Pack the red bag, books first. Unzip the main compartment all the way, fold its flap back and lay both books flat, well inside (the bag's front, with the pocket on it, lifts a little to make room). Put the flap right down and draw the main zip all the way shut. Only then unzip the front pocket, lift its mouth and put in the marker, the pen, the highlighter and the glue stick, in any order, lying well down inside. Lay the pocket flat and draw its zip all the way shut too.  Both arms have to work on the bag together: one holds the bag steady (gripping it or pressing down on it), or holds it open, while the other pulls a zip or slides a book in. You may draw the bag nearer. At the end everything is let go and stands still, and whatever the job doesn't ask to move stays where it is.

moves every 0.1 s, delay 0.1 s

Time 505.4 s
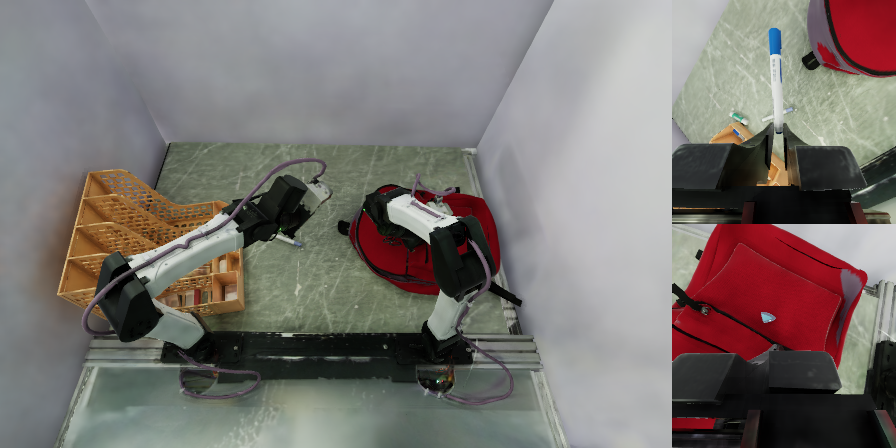C559 R572716370582554520529491405000 L479694373533571563568528432014

R500505494496501501500
R497503499486491501500
R494502503476480502500
R490500507468472502500
R486498512464467504500
R484498516463465506500
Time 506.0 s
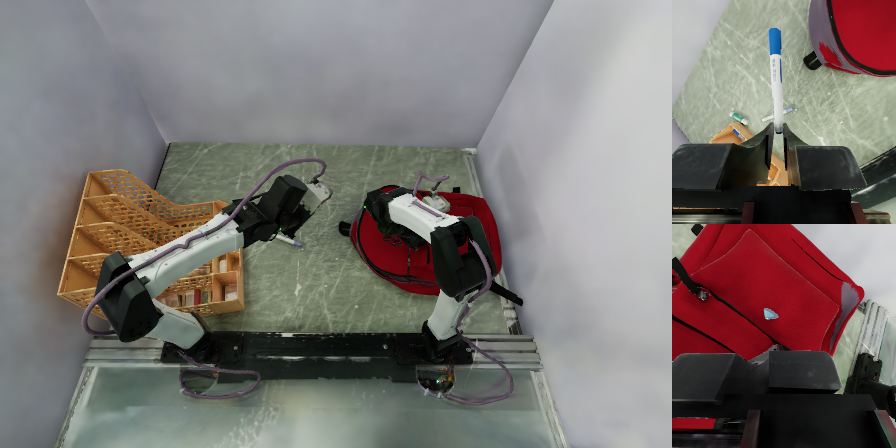C559 R572716370579558521546467417000 L479694373533571563568528432014

R483497520464463507500
R485500524466460505500
R486504527468458504500
R487508529471459503500
R489511531474461503500
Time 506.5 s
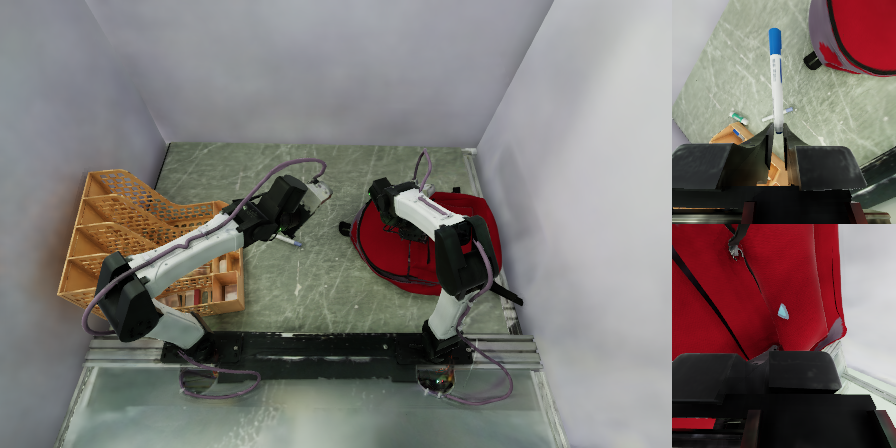C559 R571717372569570522572439467000 L479694373533571563568528432014

R492514531482470502500
R493516532489479503500
R494515530497487504500
R494514528502492504500
R496507524505495503500
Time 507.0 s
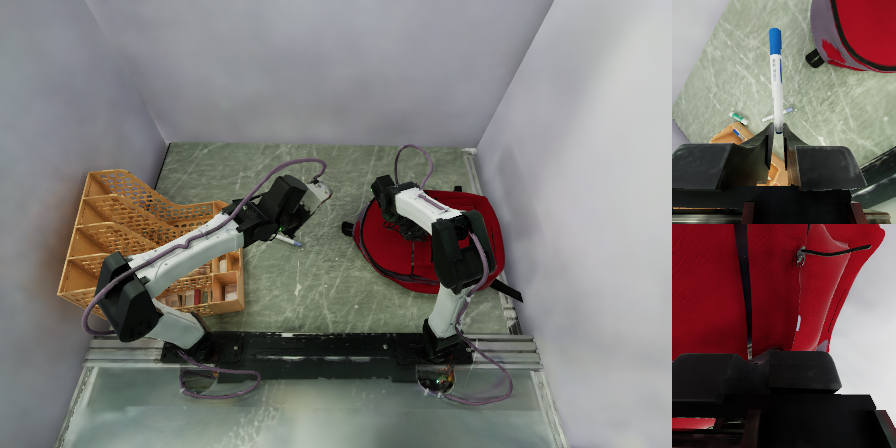C559 R575721376565573522574433500000 L479694373533571563568528432014

R496503520507496502500
R498499518507497502500
R499495518507498501500
R499488519507498501500
R498483521508498502500
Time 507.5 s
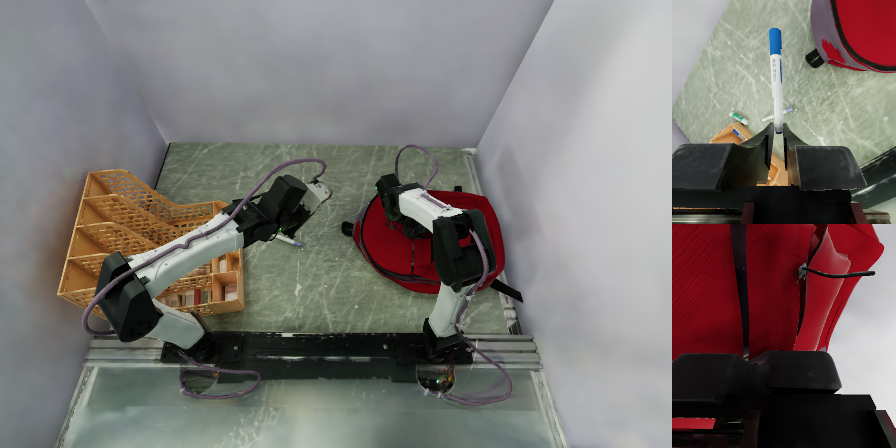C559 R577721377565572522574433503000 L479694373533571563568528432014

R497477524508499502500
R498472528509499503500
R497467532510499503500
R497467531509499503500
R497469531508501505500
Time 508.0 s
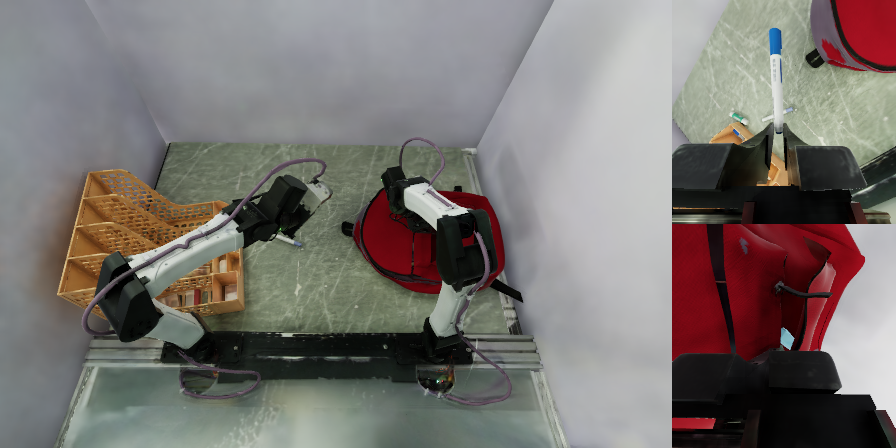C559 R580716382565572523574433501000 L479694373533571563568528432014

R497472532508504508500
R498478534507509513500
R499484534506513517500
R500486534506517519500
R501485532507519520500
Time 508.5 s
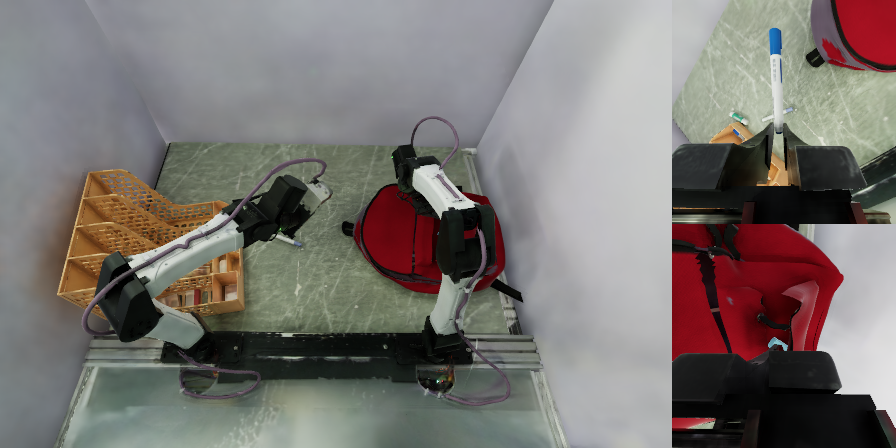C559 R583709392558580517582443489000 L479694373533571563568528432014

R497488523506514515500
R494491515506508510500
R491493508505504506500
R490493508505502505500
R490493510506501504500
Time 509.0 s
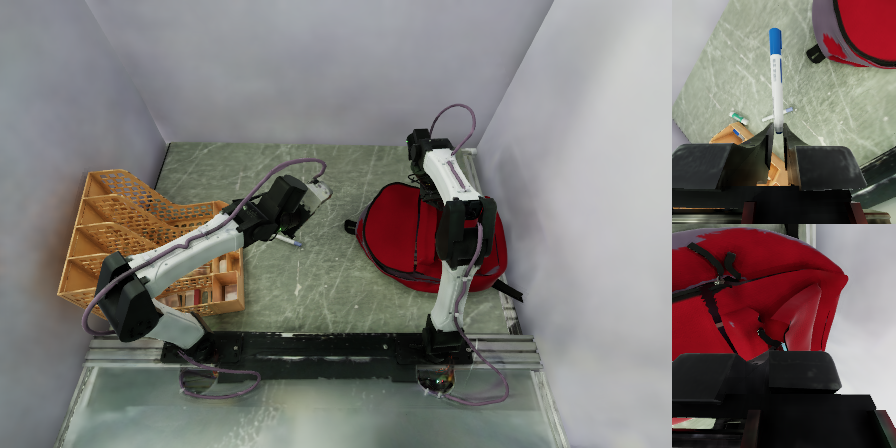C559 R584708394553584512584449481000 L479694373533571563568528432014

R490493512506501504500
R491494513506501504500
R492496511505501503500
R494501507503500502500
R496504503
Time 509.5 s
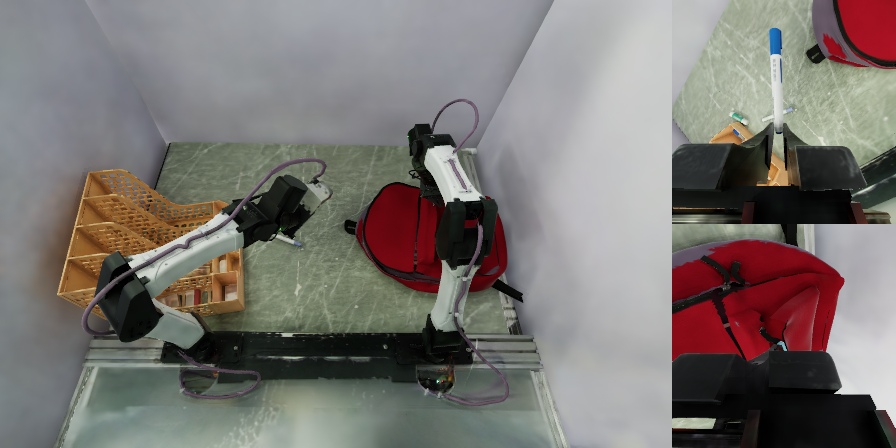C559 R583705397552584515585452477000 L479694373533571563568528432014

R498504502
R498503502
R499502501
R499501501
hold
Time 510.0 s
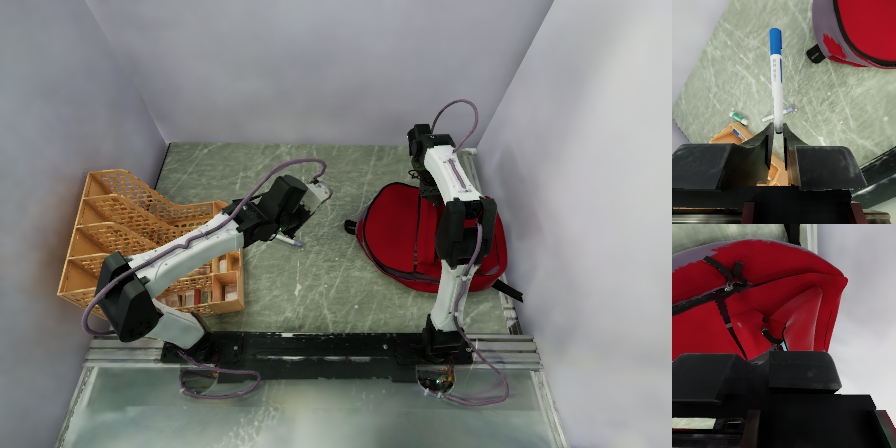C559 R582706397551585515585453477000 L479694373533571563568528432014

hold
hold
hold
R500501498
R500501498
hold
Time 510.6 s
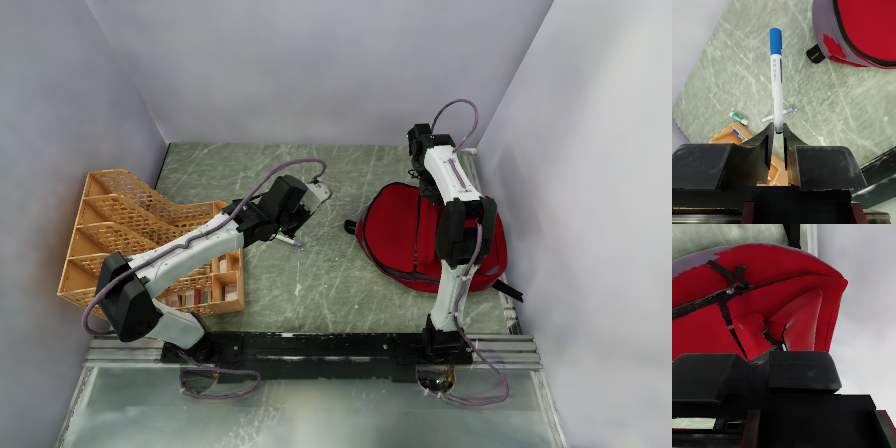C559 R582706397551585516585453477000 L479694373533571563568528432014

hold
hold
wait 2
R501498500 L513501501505512502490
R502496501 L525502502510525505490
R503495502 L536502503514536506490
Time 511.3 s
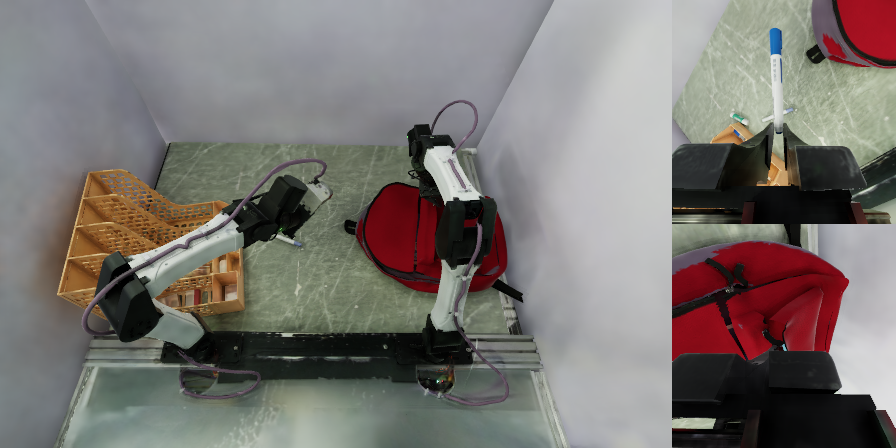C559 R582707397551585516585453477000 L480695374536570562564531429014

R503494503 L544501505517542507490
R504492504 L547499506518545506490
R505491504 L549497506519547506490
R506490505 L552498504522547504490
R507490505 L556498503525547502490
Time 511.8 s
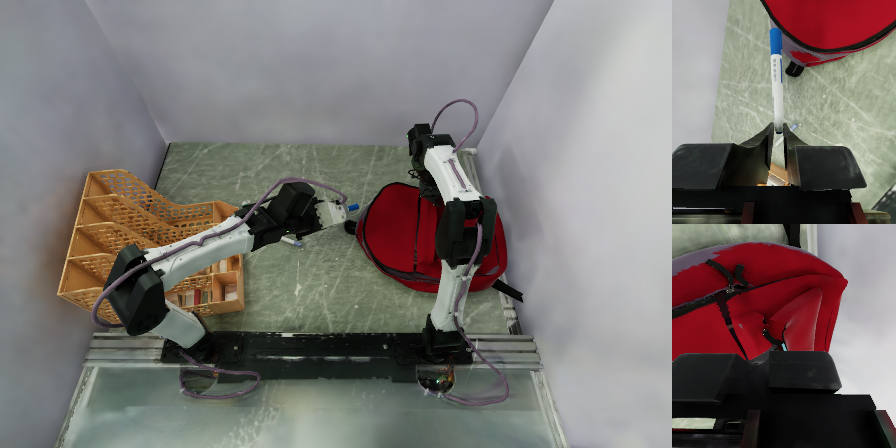C559 R582705398551585516585453477000 L496699375559564548515550415014

R506492504 L559498503528546499490
R505494504 L561498503529546498490
R505496503 L562497503530545497490
R505496503 L562496502531545496490
R505496503 L562494502529541495490
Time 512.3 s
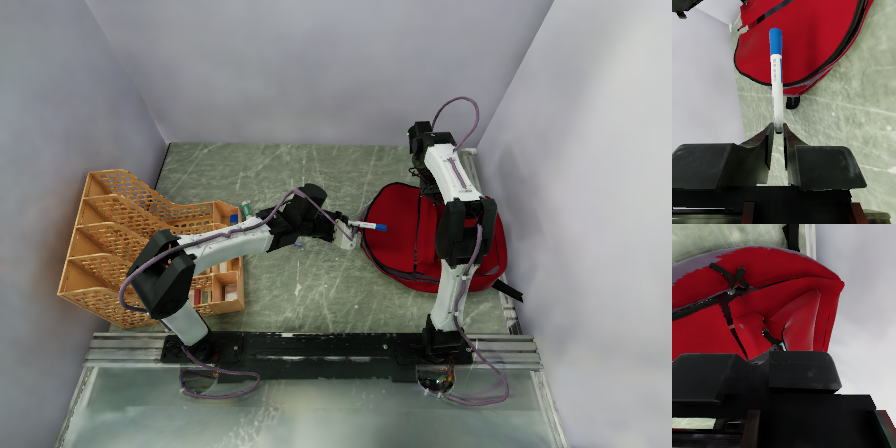C559 R582705398551585516585453477000 L512705377576557531477568431014

R504496503 L563489502527537493490
R504496502 L564484504523530491490
R504498500 L563483503520524491490
R502499499 L561487502517519491490
L559491502514517492490
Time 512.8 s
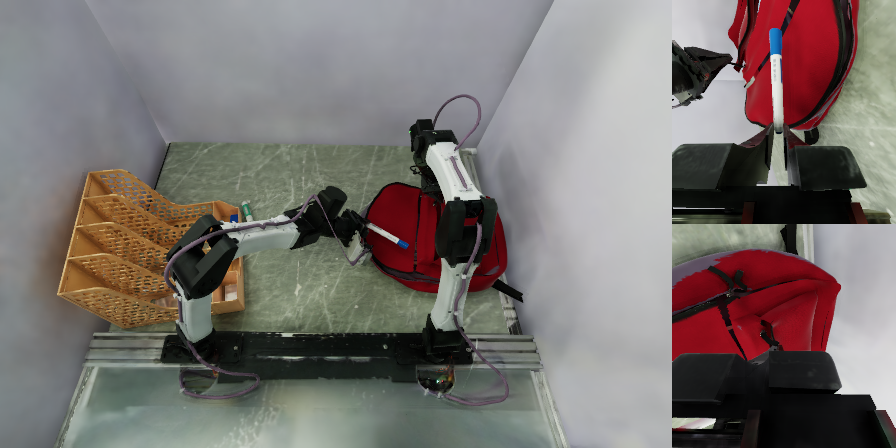C559 R584704398551585516585453478000 L535710378586549514460582460014

L542490502510512493490
L525486502507508494490
L512482500505505495490
L508480501504504495490
L508481501503504495490
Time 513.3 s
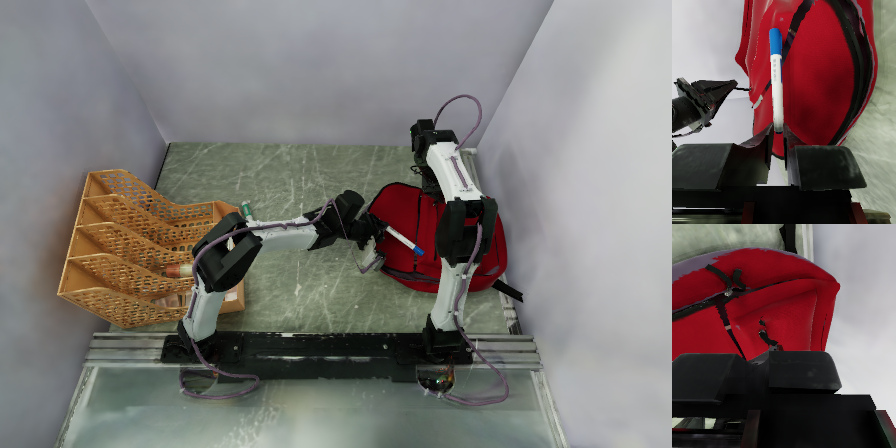C559 R584703398551585516585453478000 L542712378588547511458585467014

L507481501503503495490
L506483501502503496490
L504489501501502497490
L501494501
L499498501
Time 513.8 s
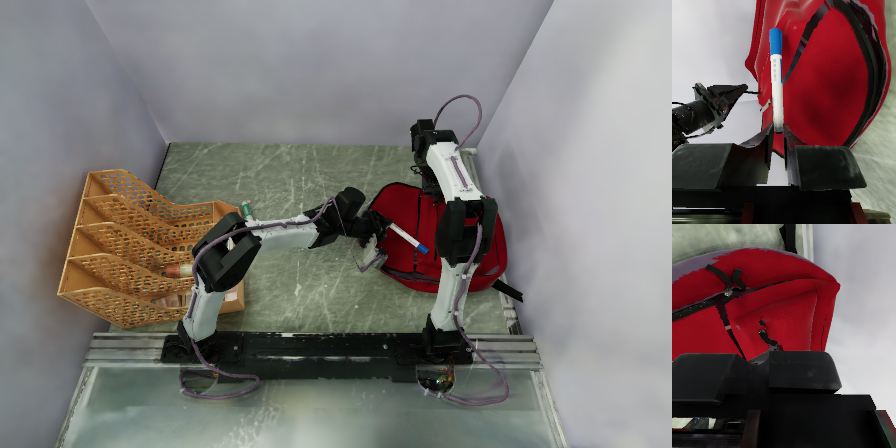C559 R584704398551585516585453478000 L545707377590543508461587470014

L498500501
L498500502
L498500502
L498500502
L498500502
L498500502
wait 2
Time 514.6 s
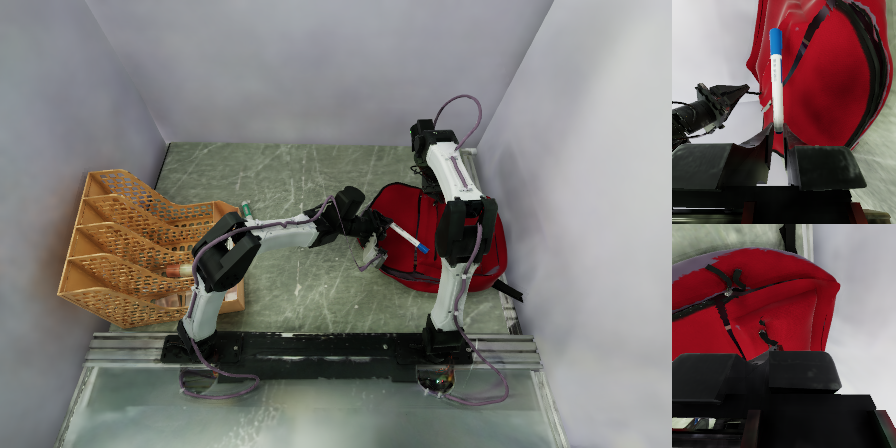C559 R584704398551585516585453478000 L544707378590543508461587470014

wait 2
R497499496503496512514
R494498491506492524509
R492499490506492534522
R491494490505494540512
R488494502505495535517
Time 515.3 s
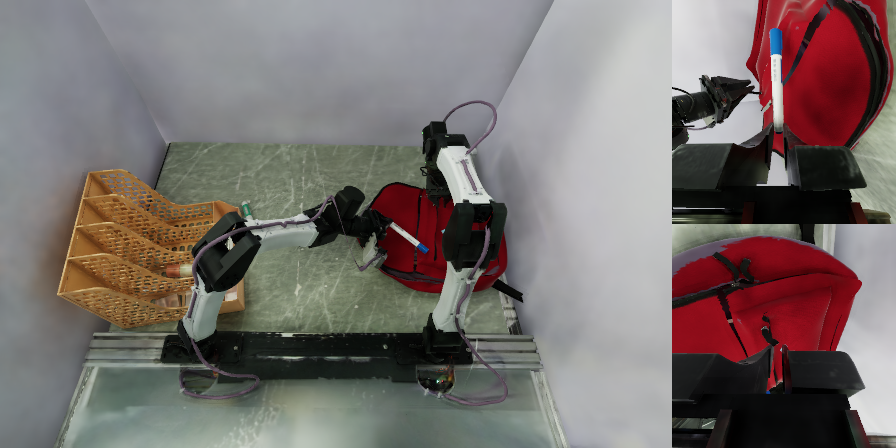C559 R584705396529594519595476479022 L544707378590543508461587470014

R484502506502495529507
R484505512502495519505
R485509515501495512500
R490514513499496507500
R495513514500497504500
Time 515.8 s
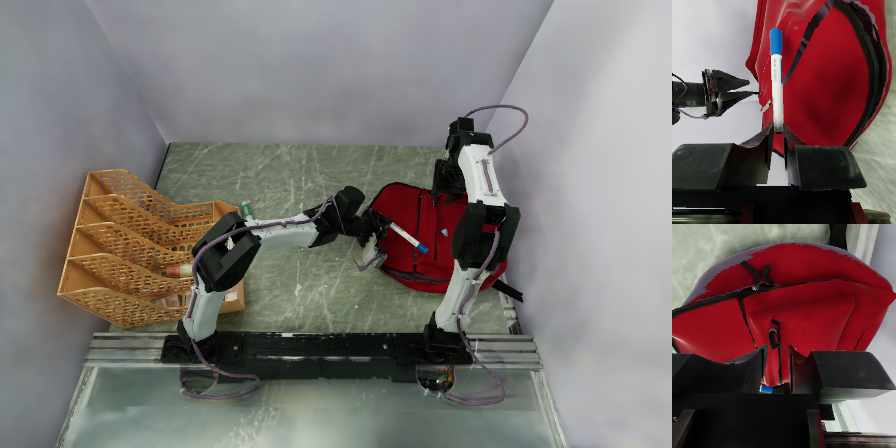C559 R582707399506598521598498480029 L544707378590543508461587470014

R497507511501498502493
R498501508502499502493
R498498505503499501494
R498497504503499501500
R497498503
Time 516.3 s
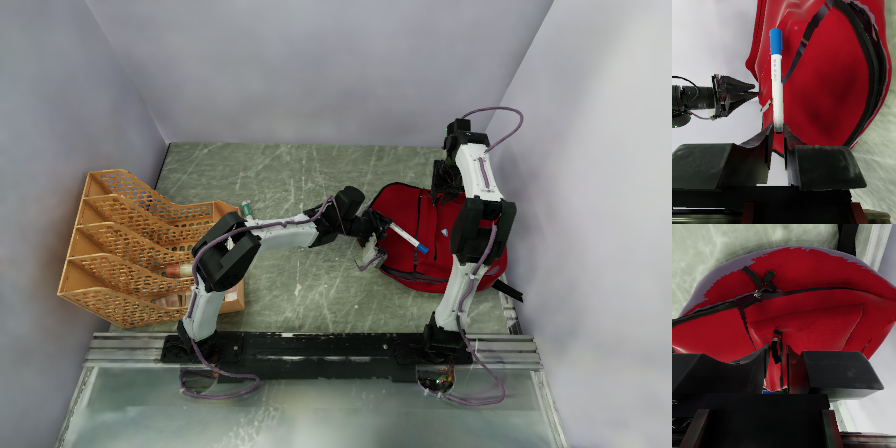C559 R582709401505598520598499481022 L544707378590543508461587470014

R498498502
R498498501501499501488
R498498500501499501488
R499499499500499501491
hold
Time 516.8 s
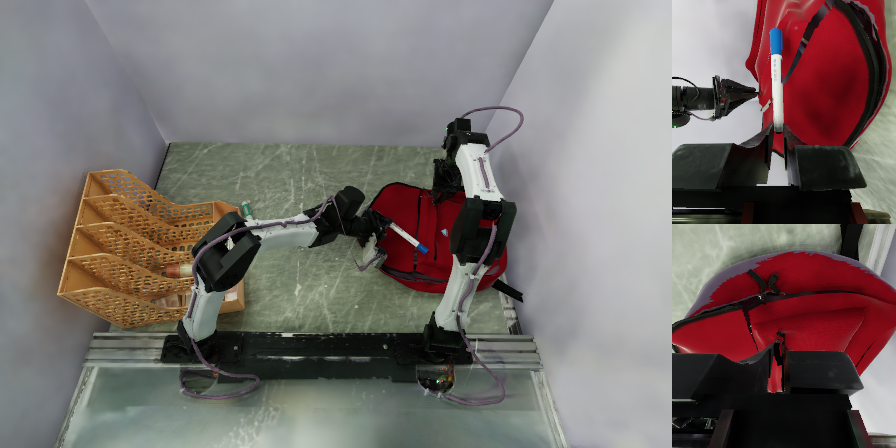C559 R582709402503598522598501482012 L544707378590543508461587470014

hold
hold
R500499499500500500489
R500499499500500500489
R501499500500500499491
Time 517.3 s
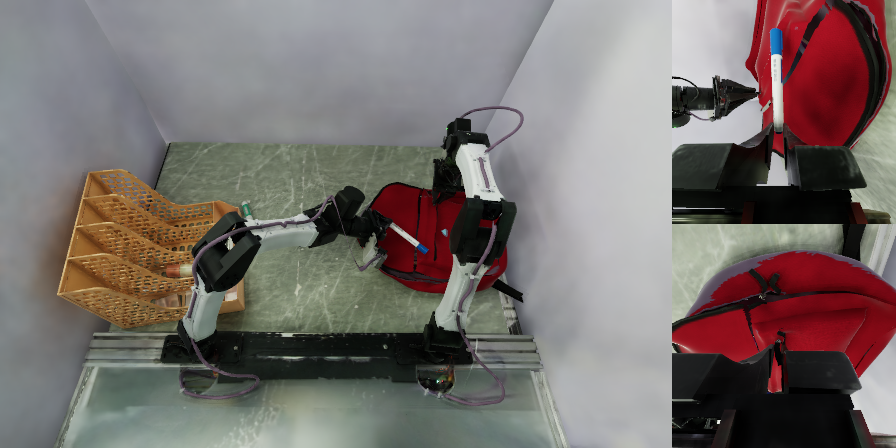C559 R581709402502598522598502482011 L544707378590543508461587470014

R502499499500500499491
R501499499500500499491
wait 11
R497499499 L490498492500497500490
R492499499 L480496485500494500490
R484499498500498499491 L470495478499491500490
R477499497500496499491 L468494474499490499490
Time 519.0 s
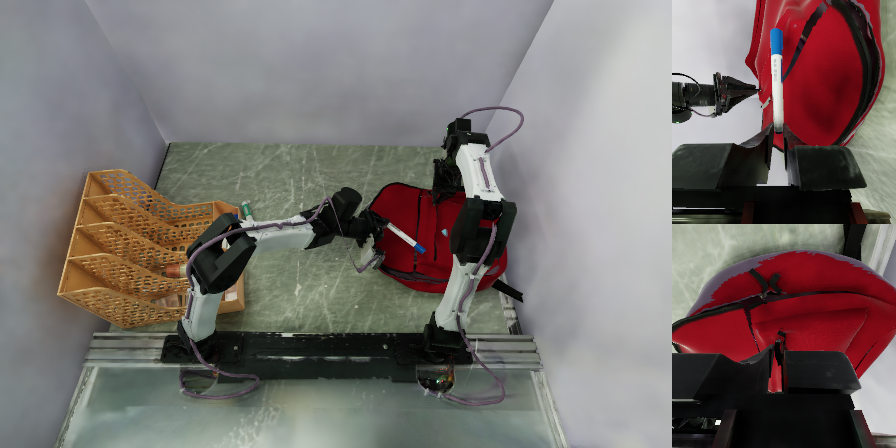C559 R581710402503598521599500483010 L537705375589544514462587468014

R469498496500494500491 L469496476498489498490
R463496495501492501491 L471500475498490498490
R462494495501492502491 L470503475497489499490
R462493496502492502491 L469503476497489499490
R463493496502492502491 L469502476497488499490
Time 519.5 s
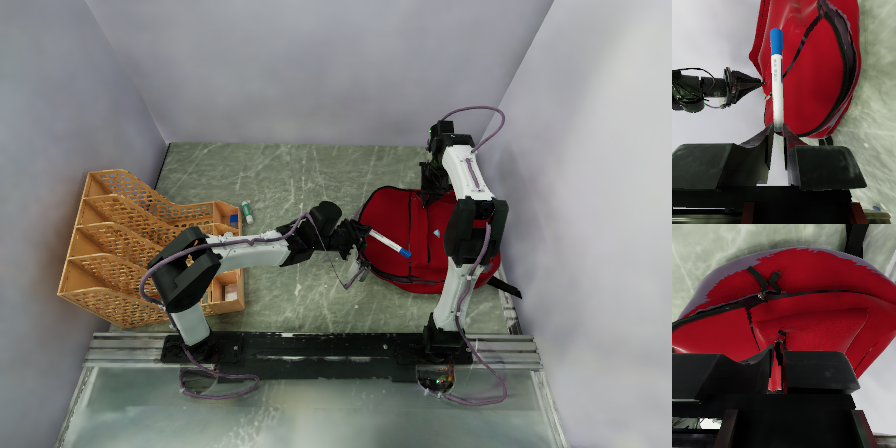C559 R571711401503598520600499492010 L526701367587543523466587464014

R464493496502492502491 L469502477497489499490
R464493496502492502492 L469503477497488499490
R463493497502492502492 L468505477497488500490
R464493497502492502492 L468507477496488500490
R466493497502492503492 L469509479496489501490
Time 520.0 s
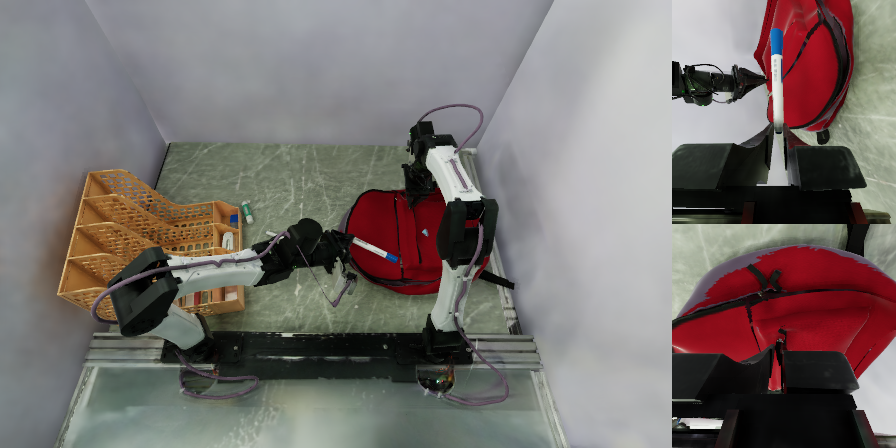C559 R560711400501598520600499503009 L514696358585540534474589462014

R473493498502494503492 L475514485495491502490
R478493498501496503492 L478518487495492504490
R482493499501498503492 L481522488494493504490
R484493499501499503492 L482523487494494505490
R484494499501499503492 L484522487495495504490
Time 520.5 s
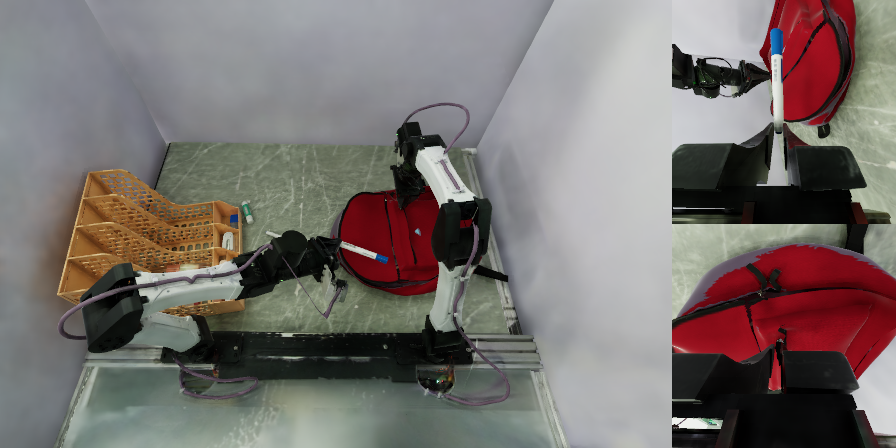C559 R555711399500598520600498509009 L506693353583538540479589459014

R484493500501499503492 L486520490495495504490
R484494500501499503492 L489521491496496504490
R483493500501500503492 L492522493496497505490
R481493500501500503492 L495523495496498505490
R480493500501500503492 L496523496496498505490
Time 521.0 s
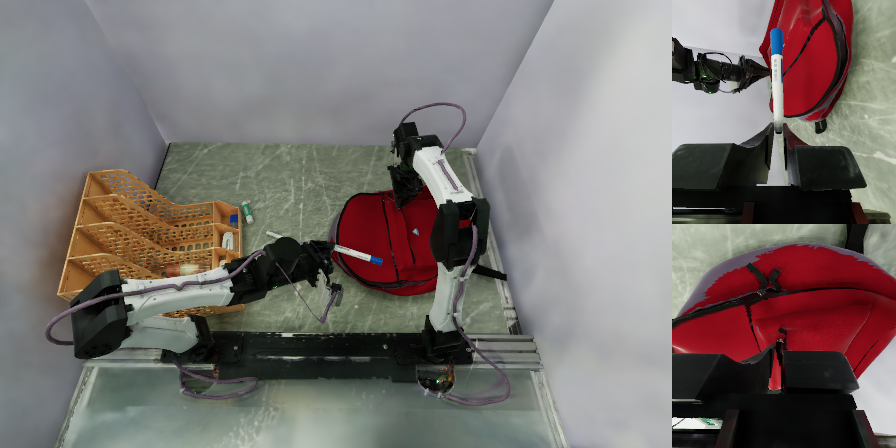C559 R553711399500598520599498510009 L503693351582538543481589458014

R482493500502501503492 L497522496496499504490
R485493501502501503492 L497522496496499504490
R488494502501502503492 L498520496496500504490
R489493502501501503492 L500514498497500503490
R489493502502501503492 L501509499
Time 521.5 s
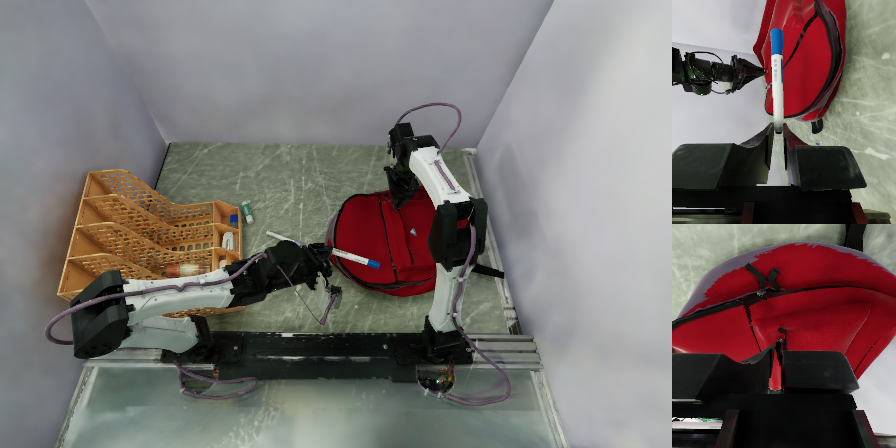C559 R551711398500598520599498511009 L502697350580542543479587455014

R490493502502501503492 L501506499
R490493502502501503492 L500503499
R491494502501501503492
R493494502501500503492
R497495503
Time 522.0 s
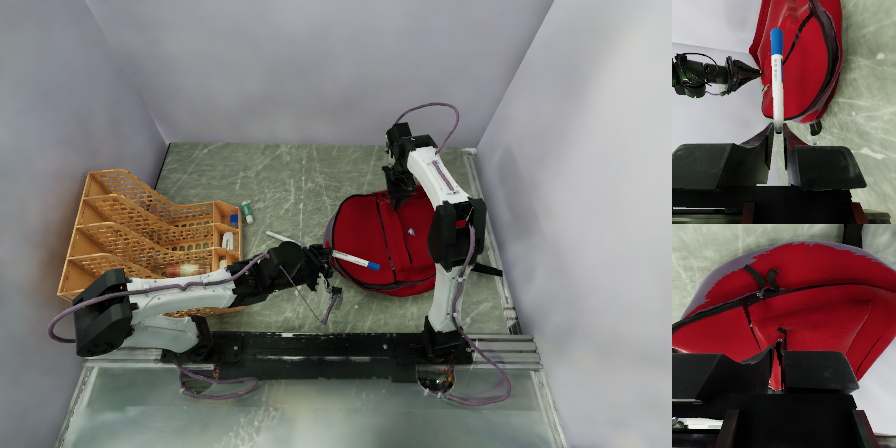C559 R548710398498598521600500510009 L502698350580543542478586454014

R501497503
R504499502
R505500502
R505500502
R505501502
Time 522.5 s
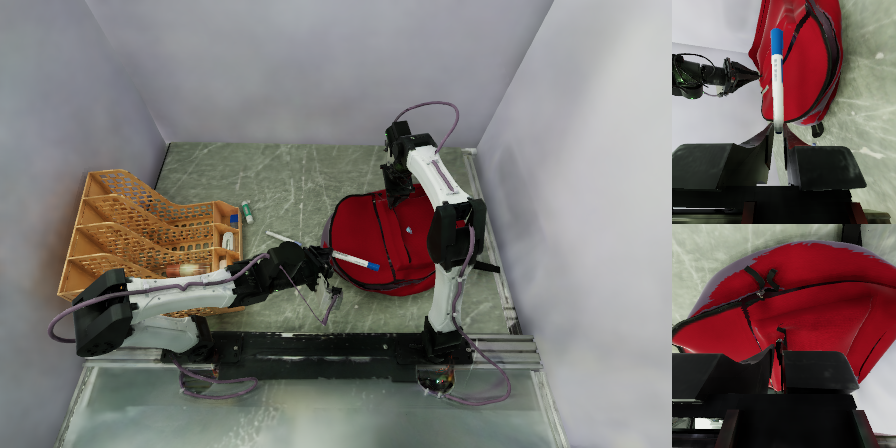C559 R547709398496598521599502510010 L502698350580543542478586454014

R503501502501501498514
R502502502
R502502501501500499515
R499504498
R497506496
R497506496
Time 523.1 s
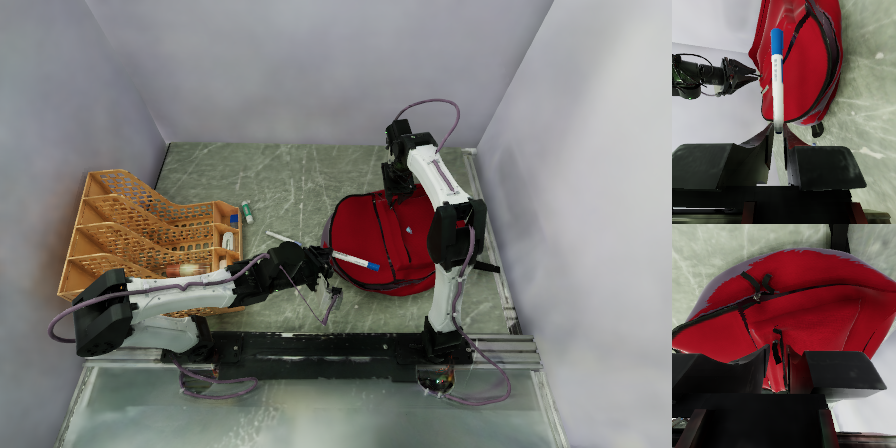C559 R548708400499597523600499509024 L502698350580543542478586454014

R497506496
R497506496
R497503486497499502500
R498501476497500501500
R498500470499499495500
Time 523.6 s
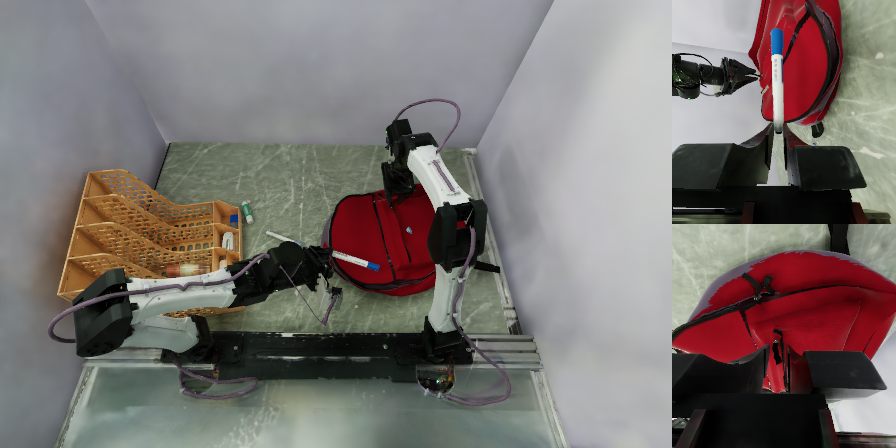C559 R548708398499597523600499509024 L502698350580543542478586454014

R496499471502498490500
R492505477508495478487
R492513481511494467487
R496519485515494458485
R501520490517494454494
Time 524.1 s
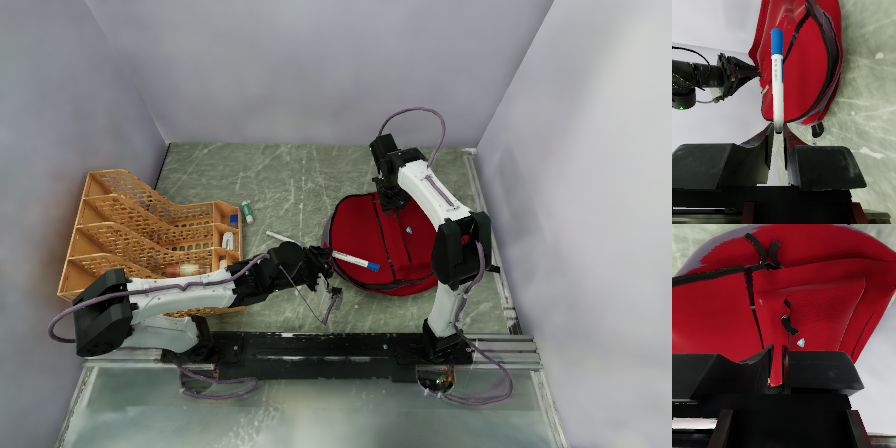C559 R542710386522592533593470521006 L502698350580543542478586454014

R509522496516498459491
R515522501513502466500
R518526505509506473500
R518534504505506476500
R515535501502505482500
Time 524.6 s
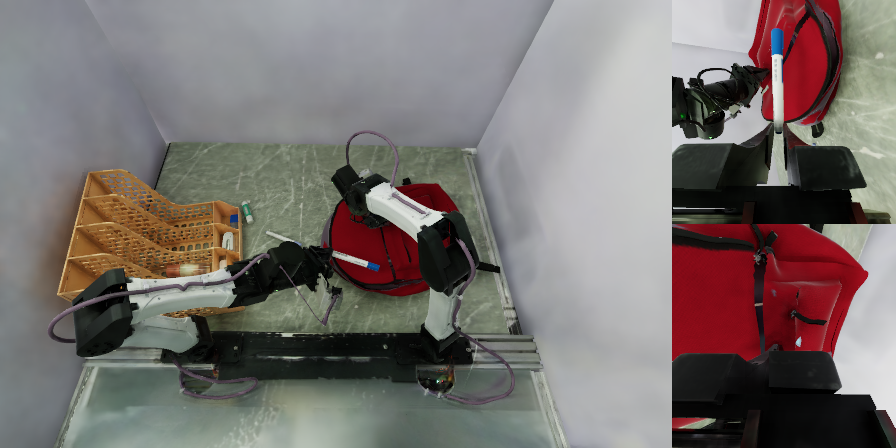C559 R544717385549576544578440517000 L502698350580543542477586454014

R512532499501503487500
R511522501501502491500
R511518503501502493500
R513517503499502494500
R516517502498502493500
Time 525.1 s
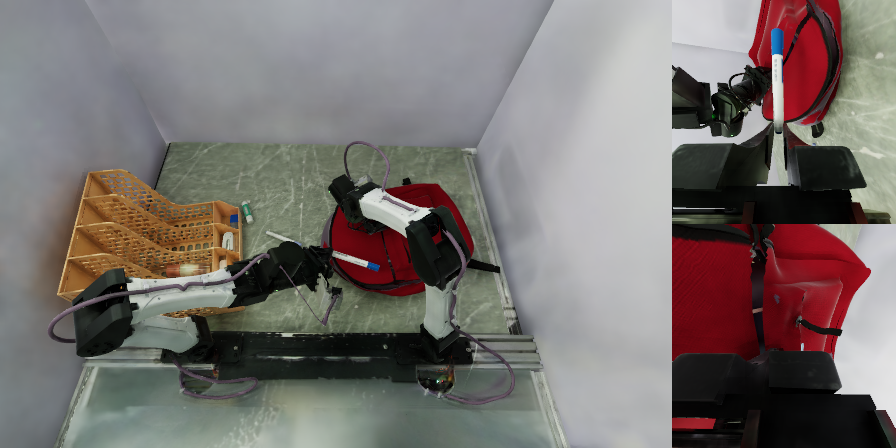C559 R545720386552572546576437515000 L502698350580543542477586454014

R517516502497501493500
R519515502497501493500
R518510502496501493500
R515505501496501494500
R513500500496501494500
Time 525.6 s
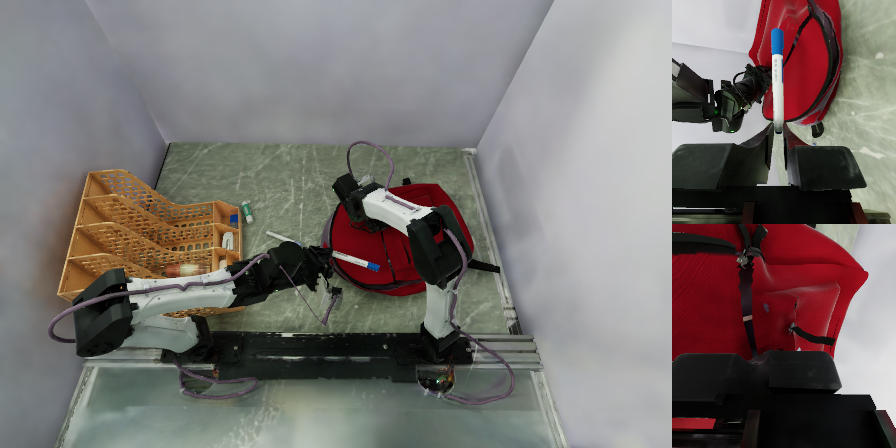C559 R548721388553572546576436514000 L502698350580543542477586454014

R511496501497501494500
R511491502497501495500
R511486505497501495500
R511483507498501495500
R512481508498501495500
